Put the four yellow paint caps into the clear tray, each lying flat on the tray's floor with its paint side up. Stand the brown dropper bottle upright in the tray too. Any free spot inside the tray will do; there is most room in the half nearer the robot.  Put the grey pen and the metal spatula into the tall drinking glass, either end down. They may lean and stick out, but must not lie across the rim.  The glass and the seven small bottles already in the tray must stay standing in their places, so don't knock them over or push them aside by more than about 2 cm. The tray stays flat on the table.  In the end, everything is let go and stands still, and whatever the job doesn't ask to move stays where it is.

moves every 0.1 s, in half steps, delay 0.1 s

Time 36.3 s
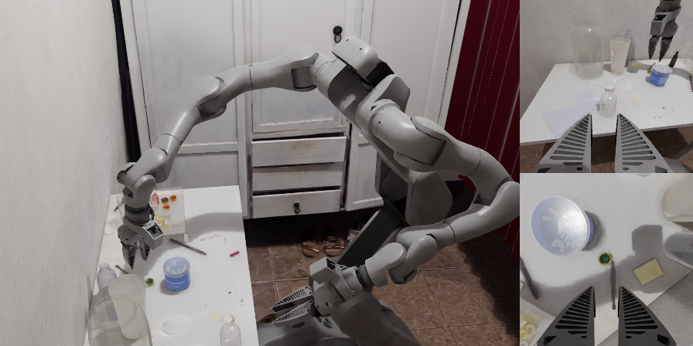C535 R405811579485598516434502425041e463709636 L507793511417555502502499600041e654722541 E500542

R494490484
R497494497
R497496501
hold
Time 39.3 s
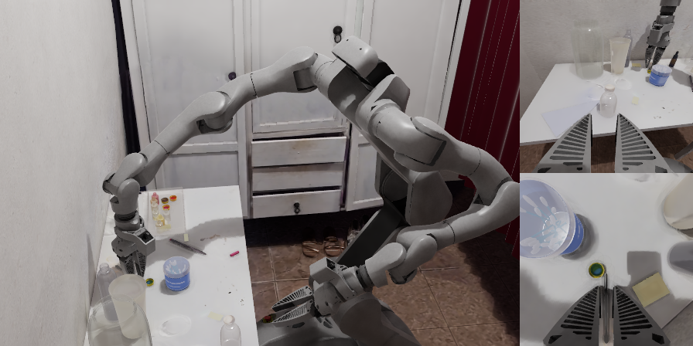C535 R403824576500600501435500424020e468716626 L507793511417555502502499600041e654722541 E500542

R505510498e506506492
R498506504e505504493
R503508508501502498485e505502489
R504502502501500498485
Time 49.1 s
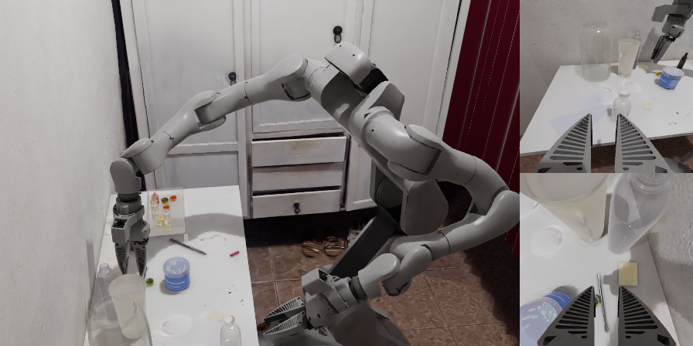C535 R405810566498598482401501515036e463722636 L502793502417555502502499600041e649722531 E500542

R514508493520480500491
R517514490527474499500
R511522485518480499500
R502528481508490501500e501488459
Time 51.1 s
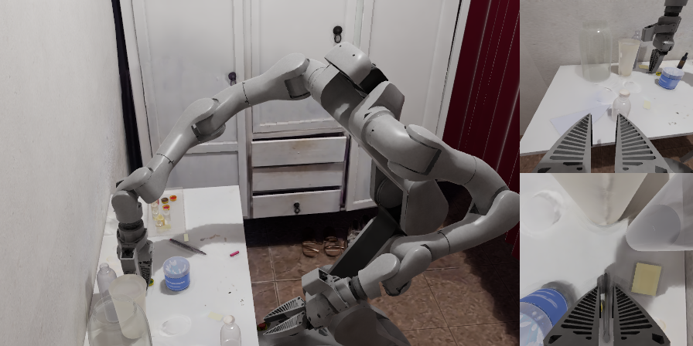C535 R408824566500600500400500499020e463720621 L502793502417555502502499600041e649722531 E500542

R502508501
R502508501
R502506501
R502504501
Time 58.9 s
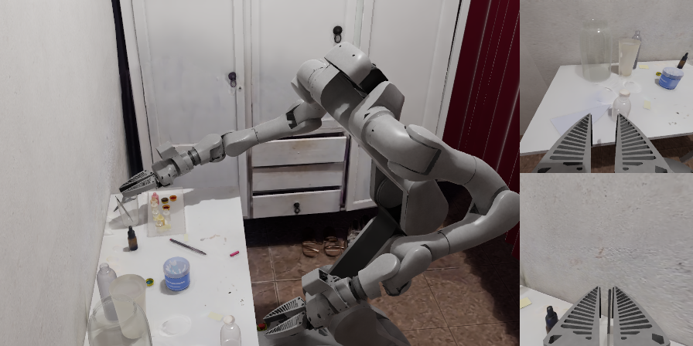C535 R385789642416521450449501586020e539749681 L502793502417555502502499600041e649722531 E500542

R541476411517450481522
R548494401520444478522
R546512402523442482513
R542526400524442485500
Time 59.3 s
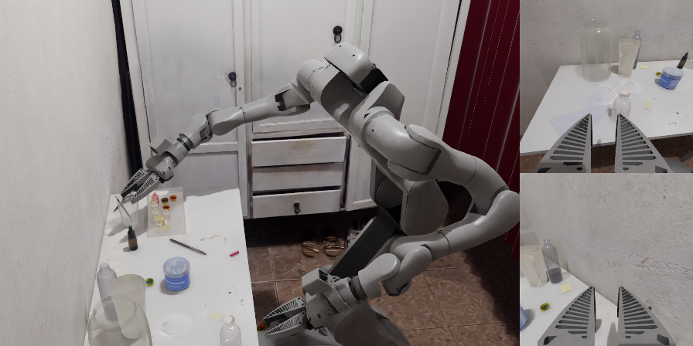C535 R393786624441537428423501564040e528740691 L502793502417555502502499600041e649722531 E500542

R537536407525444487500
R528536412526446492500
R520536421523450497500e389498449
R510530423522454501500e397506432
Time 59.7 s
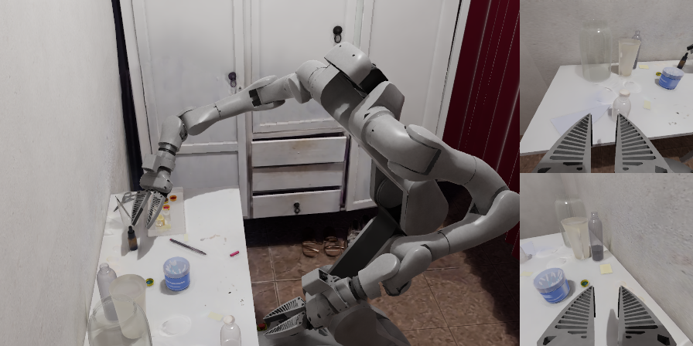C535 R405798605478556420404502528041e507736689 L502793502417555502502499600041e649722531 E500542

R510532419517456501500
R507532420516458503500
R502524431511466505500
R500516441509474504500
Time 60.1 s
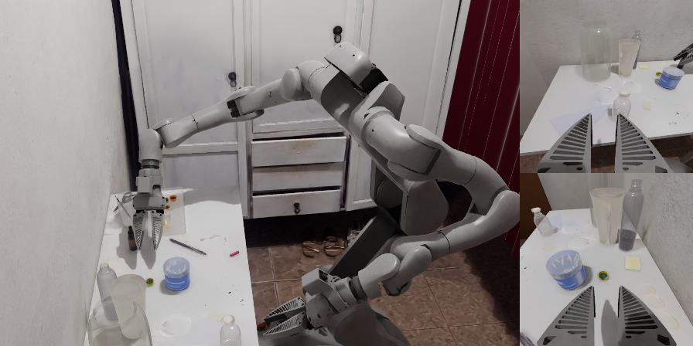C535 R411809591503567426400502497041e491738675 L502793502417555502502499600041e649722531 E500542

R503514458505482502500e459490464
R503510469504486502500e470486480
R491498490503494503500
R492494494
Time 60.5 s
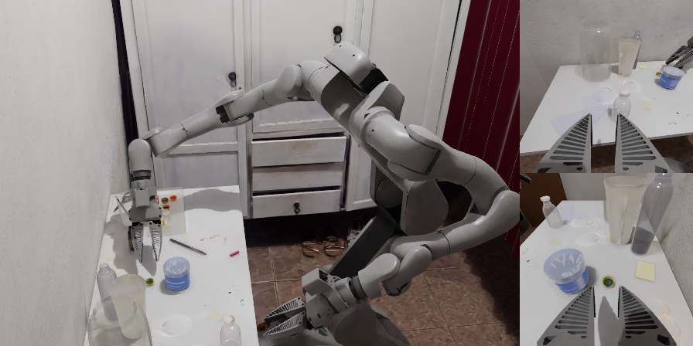C535 R412812584512570430401501485041e484737668 L502793502417555502502499600041e649722531 E500542

hold
hold
hold
hold
hold
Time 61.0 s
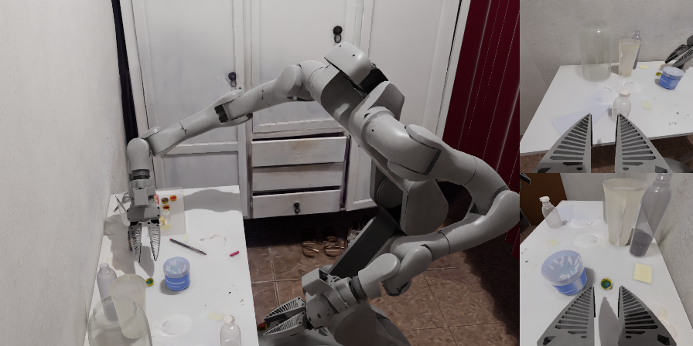C535 R412812583511571430401500484041e483737667 L502793502417555502502499600041e649722531 E500542

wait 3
R503514484
R506528468
R508534458
R507536455
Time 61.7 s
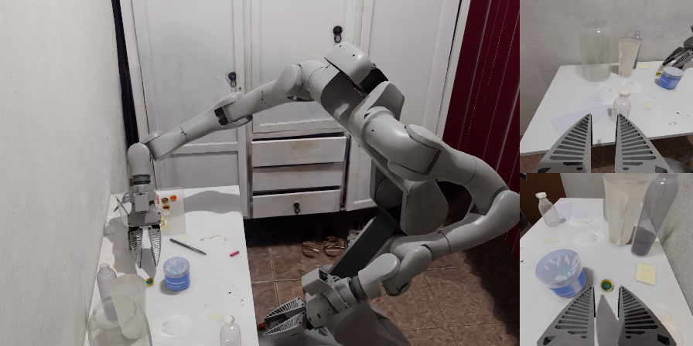C535 R412816580511571431401500484041e483738665 L502793502417555502502499600041e649722531 E500542

R505530463
R505522469e493500486
R503516479e492496494
R493506486
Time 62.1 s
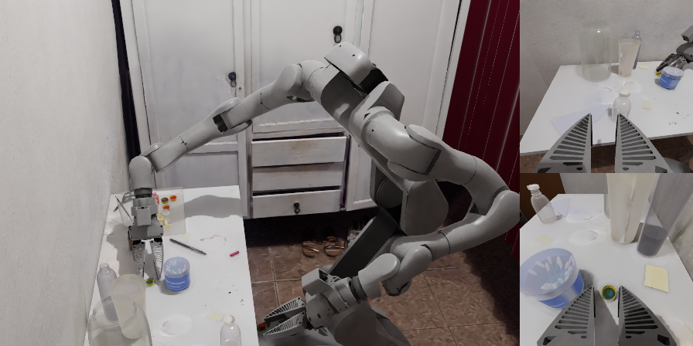C535 R414823573512571431401501484041e482740660 L502793502417555502502499600041e649722531 E500542

R495502491497500501477
R501502494498500499477
R502500496498500499489
R502498496498500499495
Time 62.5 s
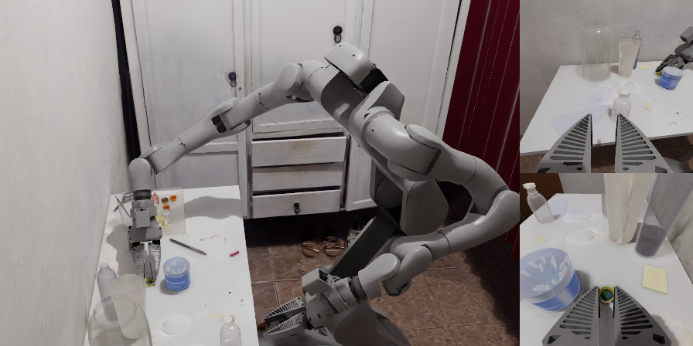C535 R413824572511571430401501485024e482740659 L502793502417555502502499600041e649722531 E500542

R503498497500500500495
R503498497500500500495
R502500501500500500505
hold
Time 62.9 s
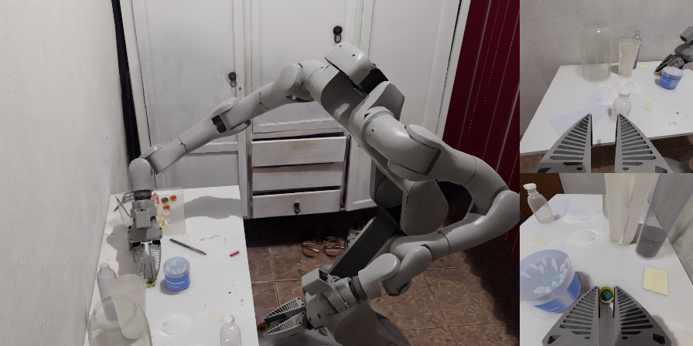C535 R414823572511571430401500484024e482740660 L502793502417555502502499600041e649722531 E500542

hold
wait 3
R497480512
R495462526498500499500
R494444558496508498500
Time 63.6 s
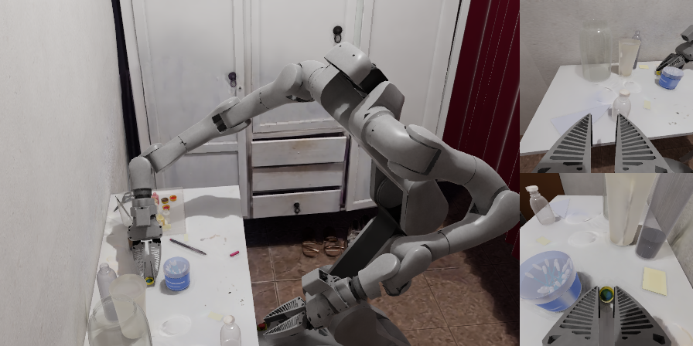C535 R414821573512570430401500484024e483739663 L502793502417555502502499600041e649722531 E500542

R495434581496516498500
R504448605498530499500
R511462614498540499500
R527490606502534495500
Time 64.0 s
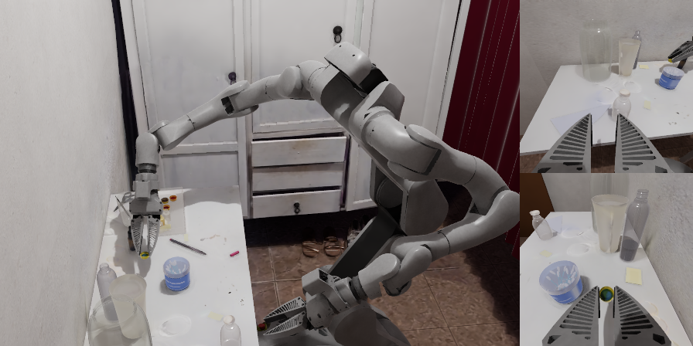C535 R410805586499565424400498500024e489732680 L502793502417555502502499600041e649722532 E500542

R532508591505528493500
R524508570502526496500
R524510559502522496500
R526512555503520497500e541444540
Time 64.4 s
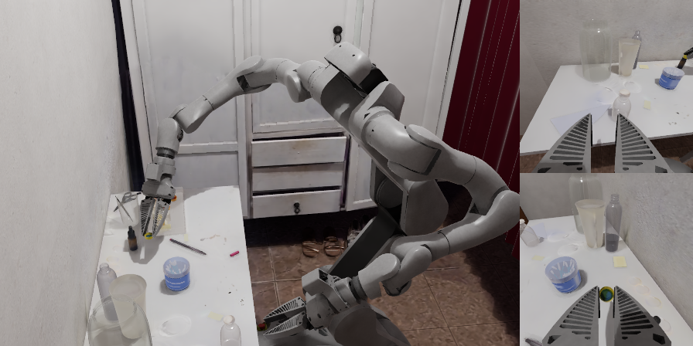C535 R411801601483564425402500522024e501718697 L502793502417555502502499600041e649722532 E500542

R521510555503522499500e546456534
R541526571501530494500
R549532587501538492500
R551536621502554490500e661544532
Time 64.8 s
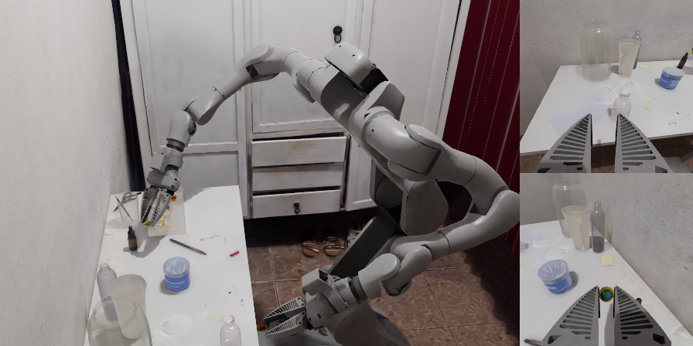C535 R409795609468562428408497538024e511711704 L502793502417555502502499600041e649722532 E500542

R556546645501566487500e678546522
R543536640500568491500
R535528629501566494500
R530532625501564492500
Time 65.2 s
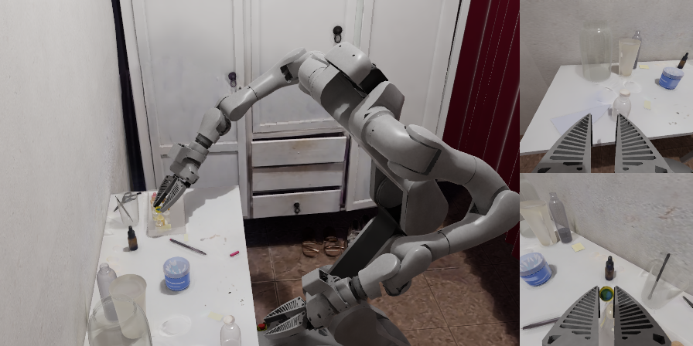C535 R415799632446563445428499569024e537717708 L502793501417555502502499600041e649722532 E500542

R527534621501562492500
R523544615503558493500
R523558606501556492500e556550457
R513562574501540492500e531554459
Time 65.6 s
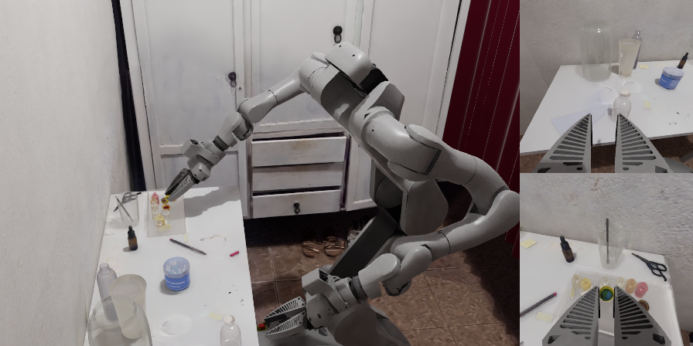C535 R420808659430568477469500595024e555722703 L502793501417555502502499600041e649722532 E500542

R506560544501526494500
R501550522500512496500
R498542510
R495528502
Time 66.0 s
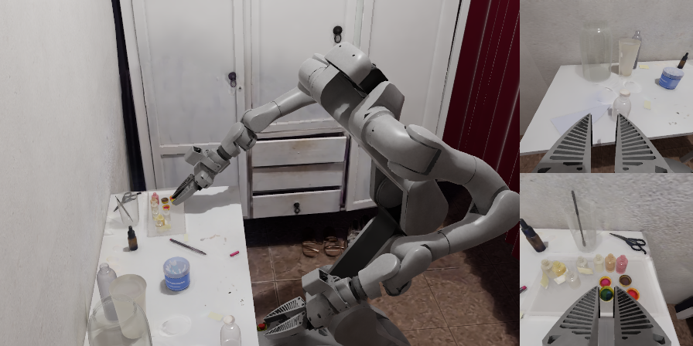C535 R422819667430571489484501599024e558729698 L502793501417555502502499600041e649722532 E500542

R496522500
R496510500500500500514
R497504501500500500510
R498500499500500500506
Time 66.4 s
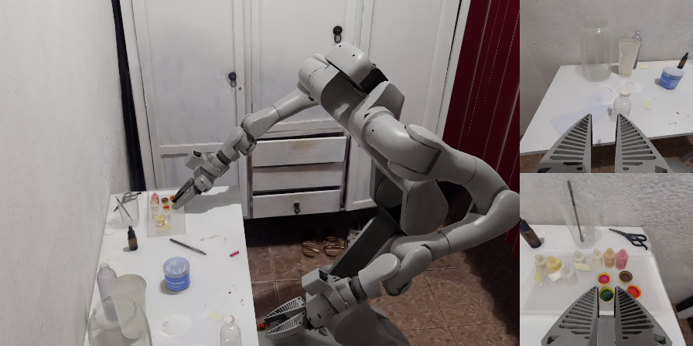C535 R421823668430571489485501599030e557731697 L502793501417555502502499600041e649722532 E500542

hold
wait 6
R502480501
R500458500499500502500
R493432482500492504500
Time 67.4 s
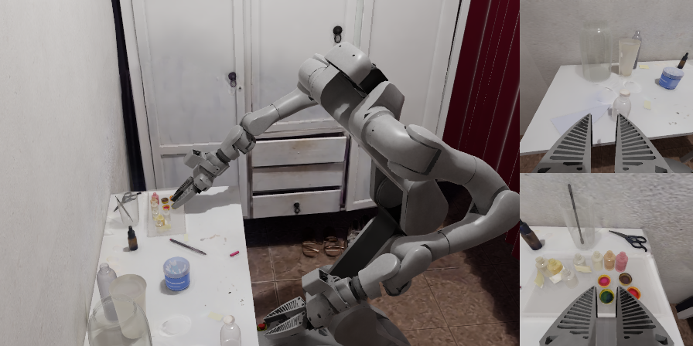C535 R421820667430570489485501599033e557730698 L502793501417555502502499600041e649722532 E500542

R488420462499484506500
R472436424499468506513
R462458398498458504513
R450476390501452503508e412500516
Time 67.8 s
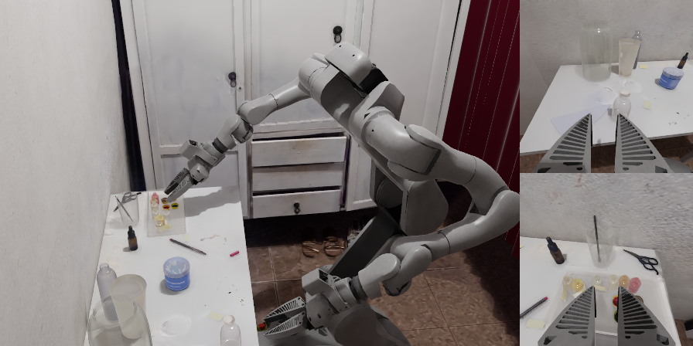C535 R417807657430568477470502595041e553726701 L502793501417555502502499600041e649722532 E500542

R442484389501452503500e393504509
R441496386503452499500
R436498388505452498500
R439494410506460501500
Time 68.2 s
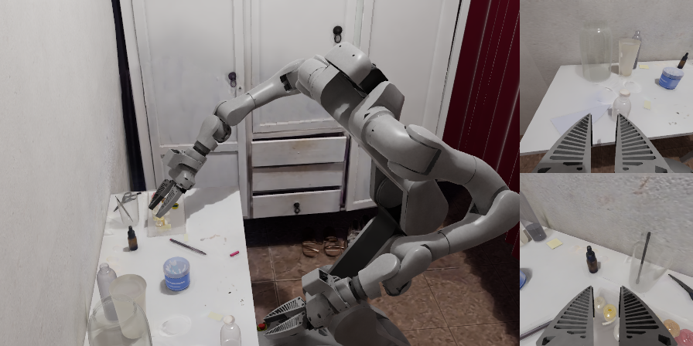C535 R409808634443569455440503580045e533725703 L502793502417555502502499600041e649722532 E500542

R442486428505468502500
R457486450503480503500e435504480
R462480468500488504500e461514480
R481490483499494502500
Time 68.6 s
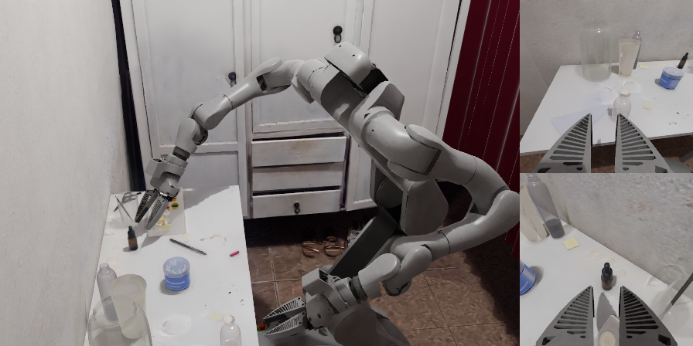C535 R402808621454571447426501567045e515724701 L502793502417555502502499600041e649722532 E500542

R489492495
hold
hold
hold
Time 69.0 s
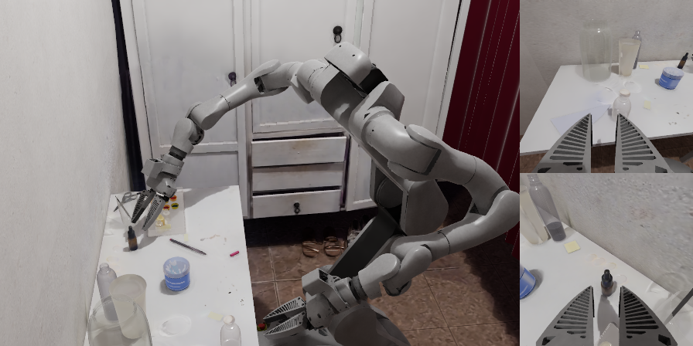C535 R400807620454571446425501566045e513725699 L502793502417555502502499600041e649722532 E500542

R491512490
R482524481
R465522471
R455522464
R457514468e478540462
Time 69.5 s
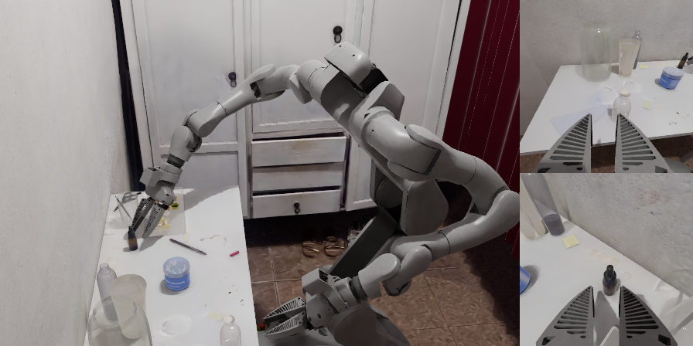C535 R399815616456572447424501565045e510729696 L502793502417555502502499600041e649722532 E500542

R464506473e484534467
R482512481
R488512488
R492504492500500500476
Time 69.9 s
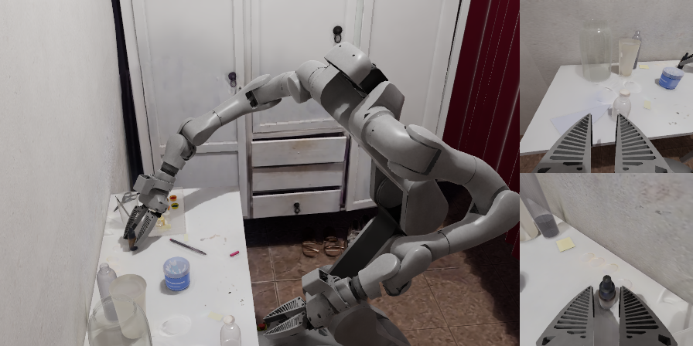C535 R393818613454571447425501566045e507734691 L502793502417555502502499600041e649722532 E500542

R496500494499500502476
R499500497500500500489
R501500498500500500494
R501500498500500500494
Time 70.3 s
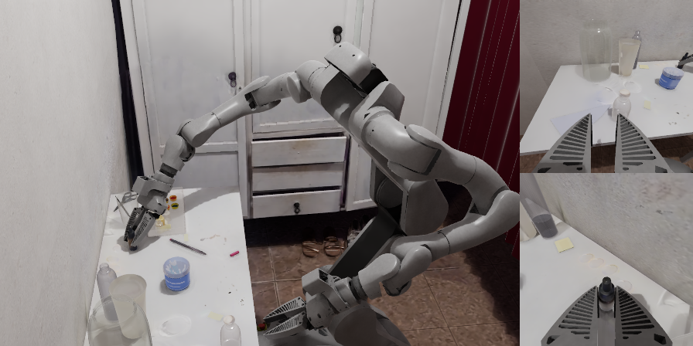C535 R392818612454571447425500566028e507734690 L502793502417555502502499600041e649722532 E500542

R501500498500500500494
R501500498500500500504
R510486507497500501500
R517470516497500503500
R529452533493500506500
R541444540492498508500
R561446555493498506500
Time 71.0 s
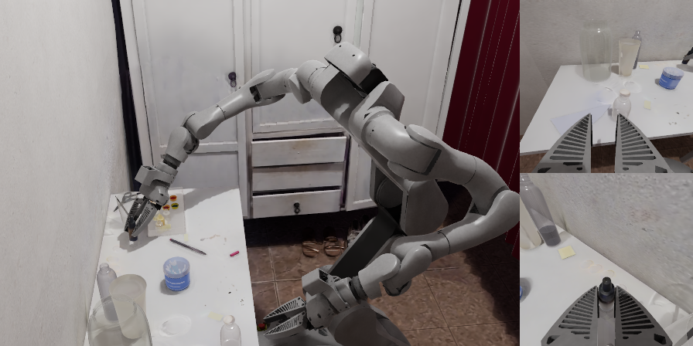C535 R393811615451568445425500566028e510731694 L502793501417555502502499600041e649722532 E500542

R574446561492498503500
R589456581493498501500
R592462598493500501500e625486525
R591488615e619490513
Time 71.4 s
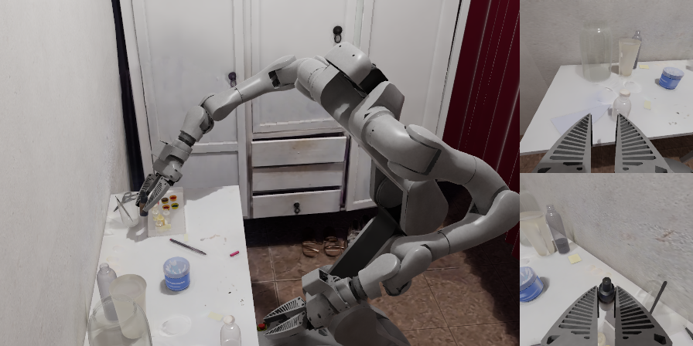C535 R404793629447560440424499565028e528722704 L502793501417555502502499600041e649722532 E500542

R583506622
R564552607505502494500
R548592589511502490500
R526596549512500488500
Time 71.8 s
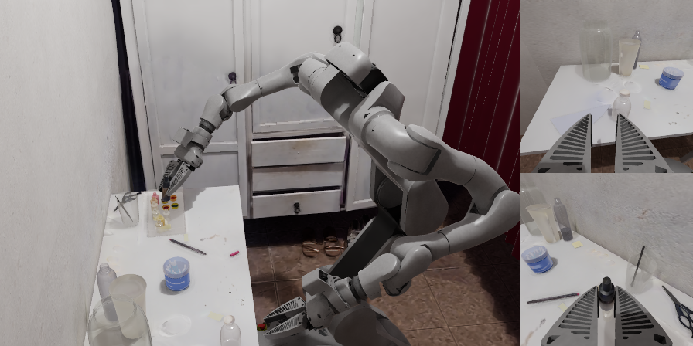C535 R419798651449562441425500566028e544721706 L502793501417555502502499600041e649722532 E500542

R508582521510500491500
R494556504509500495500e478520490
R490538502506500496500
R491526500
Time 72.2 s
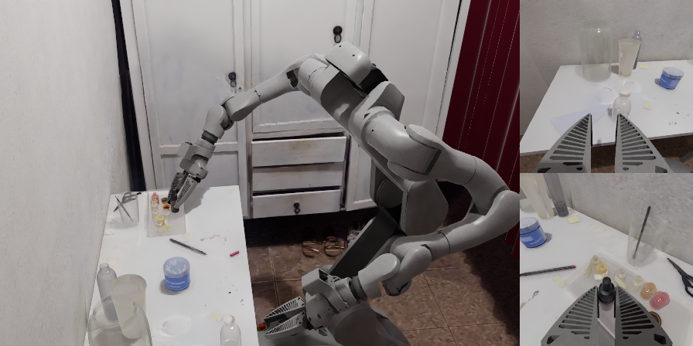C535 R422814655453569445425501566028e542723705 L502793501417555502502499600041e649722531 E500542

R493520501504500500500
R493508501504500502514
R496502500502500501513
R498500499500500500510
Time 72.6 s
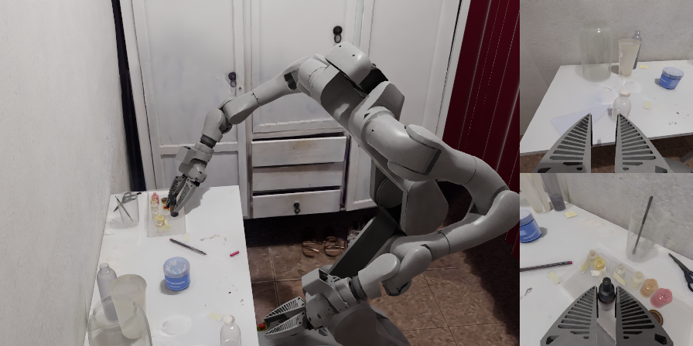C535 R421818655453571447425500566034e540724704 L502793501417555502502499600041e649722531 E500542

hold
hold
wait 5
R515490515
R529480533
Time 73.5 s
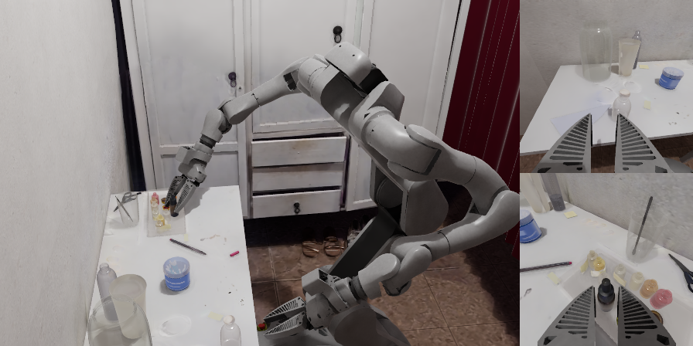C535 R421817656453571447425500566039e541724704 L502793501417555502502499600041e649722531 E500542

R560464542500492500500
R586454543501484498500
R592466486510468493500
R586480429518452488500
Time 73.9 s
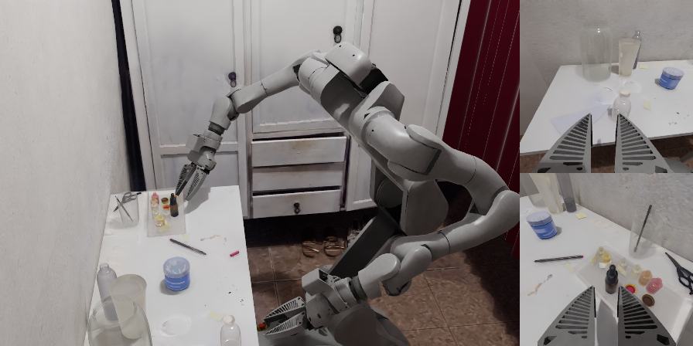C535 R432809662458572444420500560039e546718707 L502793502417555502502499600041e649722531 E500542

R563486386523446488500
R548494375525448489500
R538498373526444492500e389482499
R534498377529440493500e367482485
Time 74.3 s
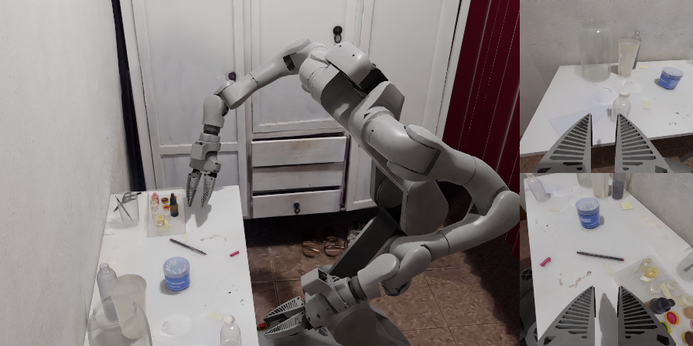C535 R445808642484583446404501529039e536709710 L501793502417555502502499600041e649722531 E500542

R519494397527446499500
R510492417523450501500
R508498442521460503500
R503498458518468504500
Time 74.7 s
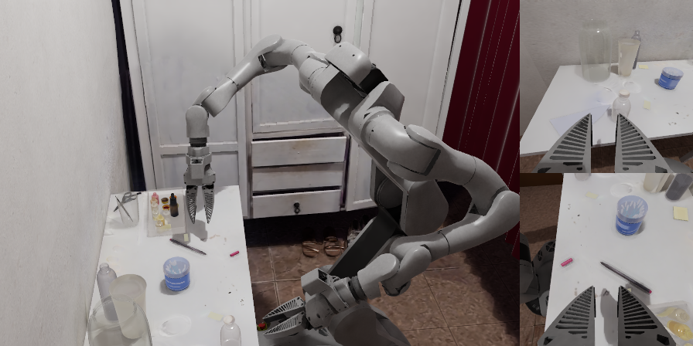C535 R450808623503591459400501494039e513705706 L501793502417555502502499600041e649722531 E500542

R506500467516472503500
R476478459511472509500
R462470453511468514500
R461468450513464515500e443556462
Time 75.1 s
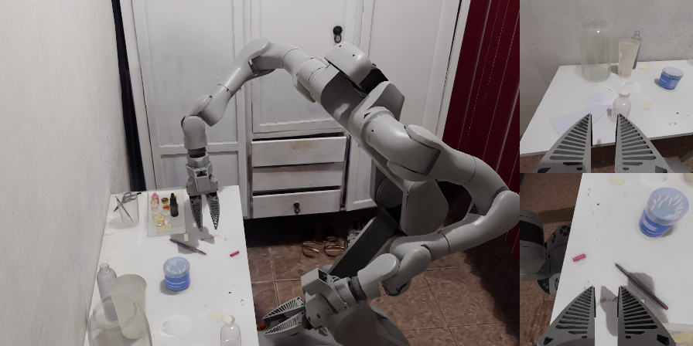C535 R456812620512595471403505477039e503707702 L501793502417555502502499600041e649722531 E500542

R459466449514462517500e448568453
R460466441512460516500e449570447
R462464437510462517500e449556447
R463466445508468517500
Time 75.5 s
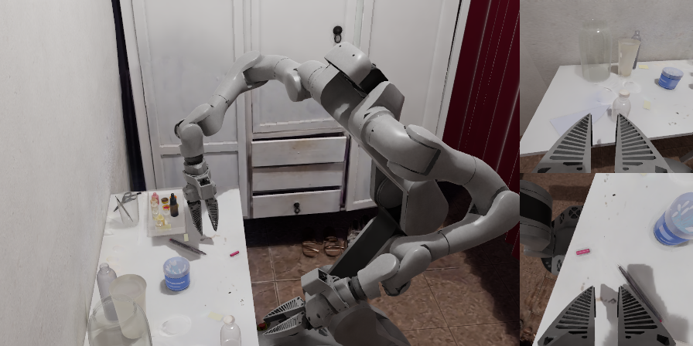C535 R455812617512598485410505457039e496716696 L501793502417555502502499600041e649722531 E500542

R476478461507474514500
R487488470507474510500
R481486479508474512500
R468478479508474517500
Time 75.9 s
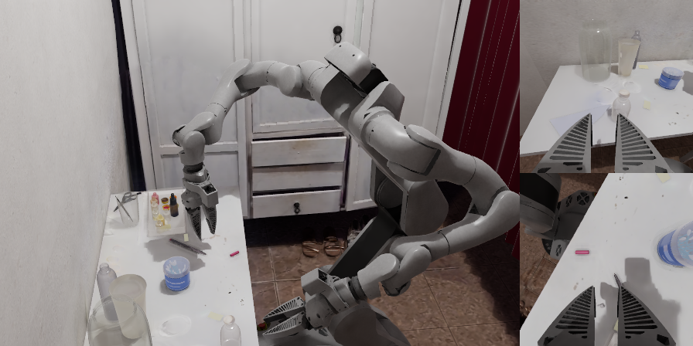C535 R454811612509599495420504441039e489719690 L501793502417555502502499600041e649722531 E500542

R472480479506474516500
R470480478506474516500
R478486481507472514500
R473482477506472516500
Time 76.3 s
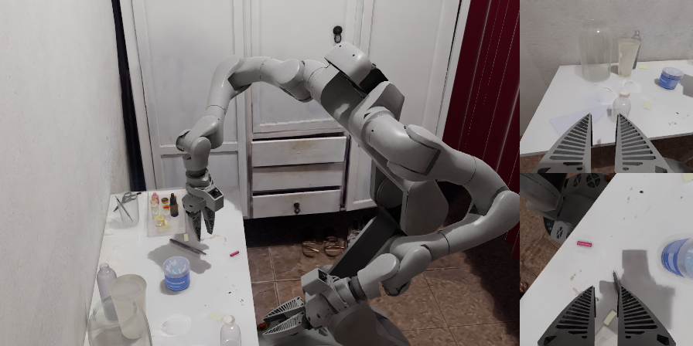C535 R452811612502600503431503428039e482714687 L501793502417555502502499600041e649722531 E500542

R477484479505472518500
R479484478504474515500
R487488481502480510500
R488488484500484509500
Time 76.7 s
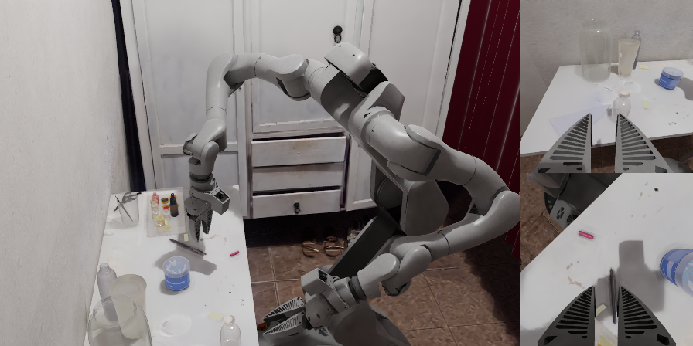C535 R450811610492599508444502417039e477710684 L501793502417555502502499600041e649722531 E500542

R498494490500490504500
R500496491
R501498494
R502500496
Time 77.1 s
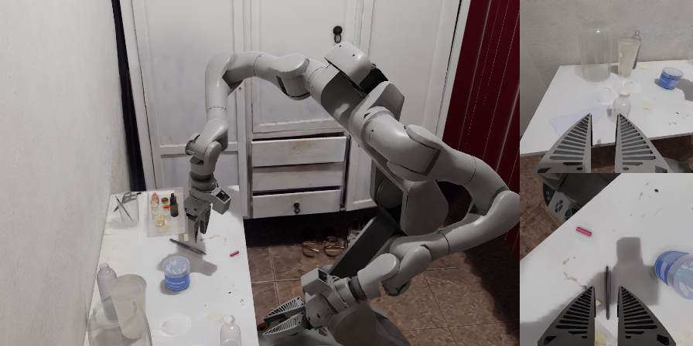C535 R449809609489599508448501415039e476709684 L501793502417555502502499600041e649722531 E500542

R502500496
hold
hold
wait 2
R501514498497500497487
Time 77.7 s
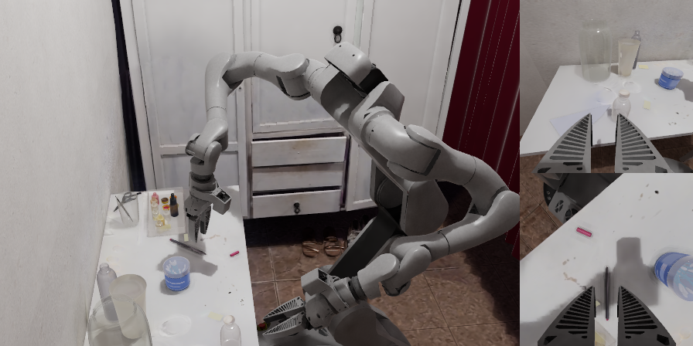C535 R449810608489599508449501414039e476709684 L501793502417555502502499600041e649722531 E500542

R501528498493500490487
R502542501491502485493
R500550504492502483500e501492503
R500546504494500489500e496492498
